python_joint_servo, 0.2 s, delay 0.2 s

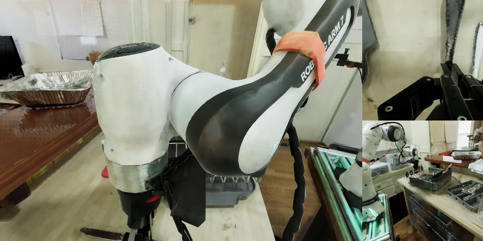R joints 25 40 18 -93 -15 131 33, 523 451 38, -1 0 -100, -28 96 1, 11. Camera 387 614 397, 36 -82 -44, -91 -41 3
arm.servo_j([0.440, 0.700, 0.318, -1.627, -0.268, 2.288, 0.572])
arm.gripper.move(0.011)

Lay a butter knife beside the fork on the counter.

arm.servo_j([0.460, 0.752, 0.296, -1.586, -0.280, 2.299, 0.604])
arm.gripper.move(0.000)
